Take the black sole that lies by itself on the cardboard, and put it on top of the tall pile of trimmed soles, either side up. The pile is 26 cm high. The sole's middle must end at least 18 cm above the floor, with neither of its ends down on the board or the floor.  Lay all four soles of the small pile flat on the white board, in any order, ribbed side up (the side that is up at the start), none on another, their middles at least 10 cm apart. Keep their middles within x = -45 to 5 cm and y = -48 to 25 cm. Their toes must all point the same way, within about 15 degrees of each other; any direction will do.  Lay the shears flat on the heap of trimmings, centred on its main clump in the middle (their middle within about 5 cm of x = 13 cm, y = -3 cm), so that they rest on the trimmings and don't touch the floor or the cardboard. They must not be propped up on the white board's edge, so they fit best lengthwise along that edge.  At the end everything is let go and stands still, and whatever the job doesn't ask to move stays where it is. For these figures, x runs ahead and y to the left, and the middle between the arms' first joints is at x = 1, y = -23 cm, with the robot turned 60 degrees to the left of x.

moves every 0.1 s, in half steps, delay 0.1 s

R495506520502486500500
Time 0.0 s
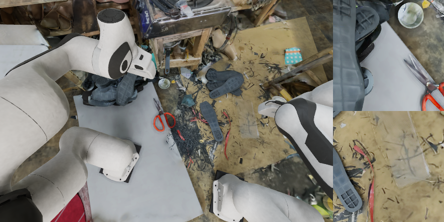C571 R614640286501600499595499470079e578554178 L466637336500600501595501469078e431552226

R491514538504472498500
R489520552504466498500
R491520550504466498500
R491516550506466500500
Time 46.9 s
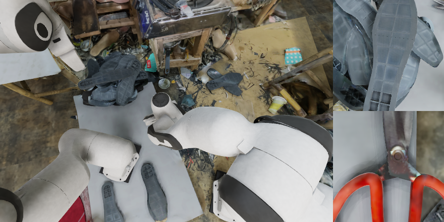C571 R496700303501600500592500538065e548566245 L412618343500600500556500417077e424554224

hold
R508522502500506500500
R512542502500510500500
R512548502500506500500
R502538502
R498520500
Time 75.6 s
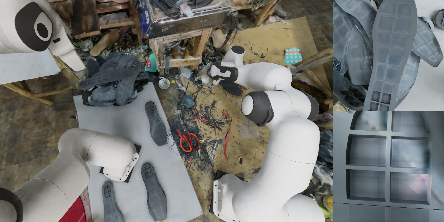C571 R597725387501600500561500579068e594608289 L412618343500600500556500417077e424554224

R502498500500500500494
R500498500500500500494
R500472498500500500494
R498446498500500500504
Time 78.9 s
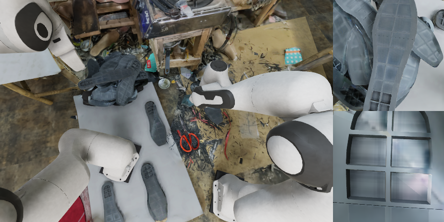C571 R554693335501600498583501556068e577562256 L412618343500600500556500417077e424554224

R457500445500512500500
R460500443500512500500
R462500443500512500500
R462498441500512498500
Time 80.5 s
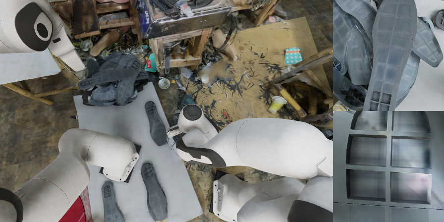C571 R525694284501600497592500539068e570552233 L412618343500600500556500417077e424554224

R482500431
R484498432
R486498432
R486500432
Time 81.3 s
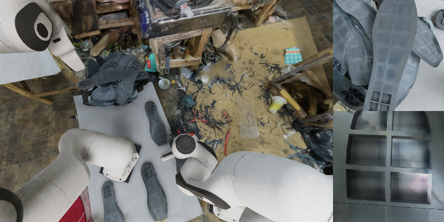C571 R518695255501600497592500539068e570550222 L412618343500600500556500417077e424554224

R482508431
R478512433
R478516435
R477524445
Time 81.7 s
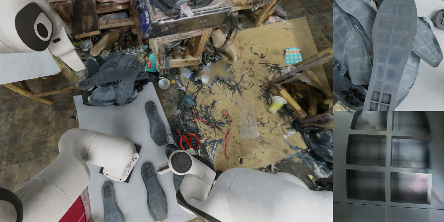C571 R514696241501600497592500539068e568550219 L412618343500600500556500417077e424554224

R479528457
R481528467
R486516484
R492514490
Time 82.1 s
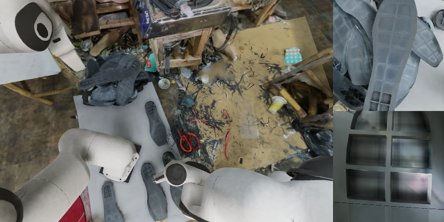C571 R510701232501600497592500539068e561553223 L412618343500600500556500417077e424554224

R494520494
R494524492
R494514496
R498508500
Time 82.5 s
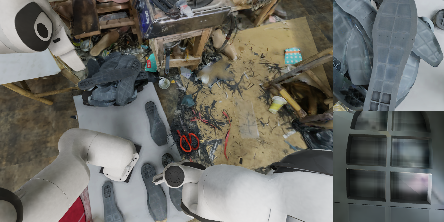C571 R509705231501600497592500539068e556555225 L412618343500600500556500417077e424554224

R500512500
R500516498
R498516500
R498514502
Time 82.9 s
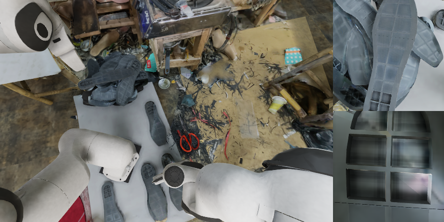C571 R509707231501600497592500539068e554556226 L412618343500600500556500417077e424554224

R500512500
R500508498500500500514
R498502500500500500511
R498500500500500500509
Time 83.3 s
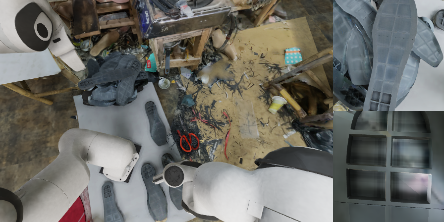C571 R509709231501600497592500539074e551557226 L412618343500600500556500417077e424554224

hold
hold
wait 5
R500468500
R500438502
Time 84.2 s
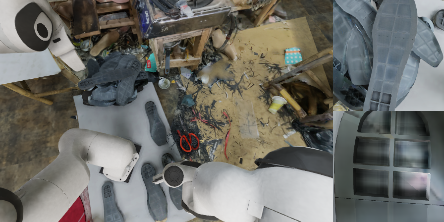C571 R509708231501600497592500539078e554556225 L412618343500600500556500417077e424554224

R498398508
R496386504
R488380496500500500500e626472361
R488376498
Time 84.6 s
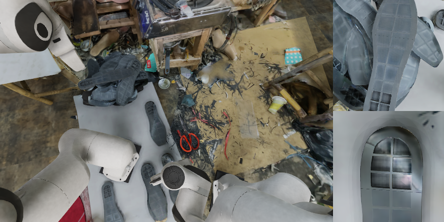C571 R508689232501600498592500539078e573549210 L412618343500600500556500417077e424554224

R490384504502500500500
R488388510
R486386506
R488384502
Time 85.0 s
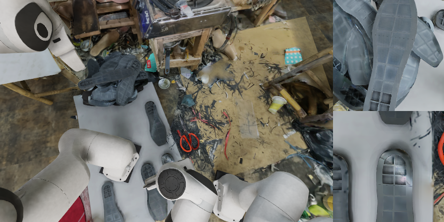C571 R505664233501600499592500538078e594550191 L412618343500600500556500417077e424554224

R488386504500500500500
R488386504
R490406502
R492422504500500500500
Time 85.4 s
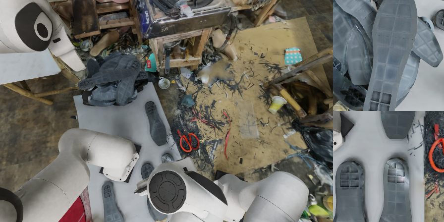C571 R502638234500600500592500538078e604553183 L412618343500600500556500417077e424554224

R496462502
R500488498
R502504496
hold
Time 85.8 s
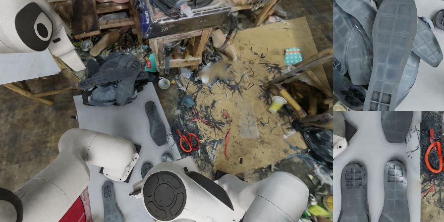C571 R501634235501600500593499538078e606554182 L412618343500600500556500417077e424554224

R498498496
hold
hold
hold
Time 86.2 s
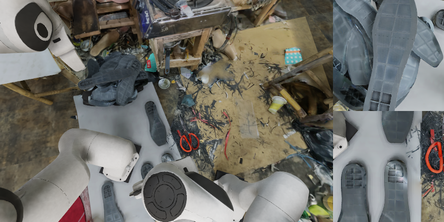C571 R501633234501600500592499538078e606554182 L412618343500600500556500417077e424554224

hold
hold
hold
hold
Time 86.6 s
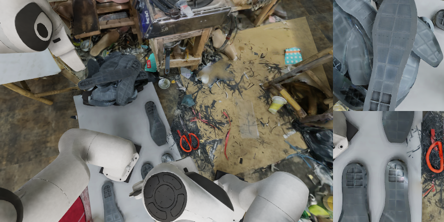C571 R501633234500600500592500538078e606554182 L412618343500600500556500417077e424554224

hold
hold
hold
hold
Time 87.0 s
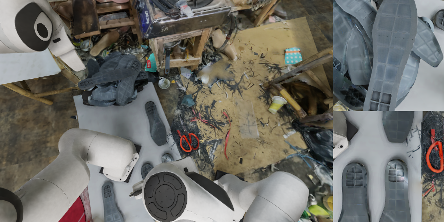C571 R501633234500600500592500538078e606554182 L412618343500600500556500417077e424554224

done
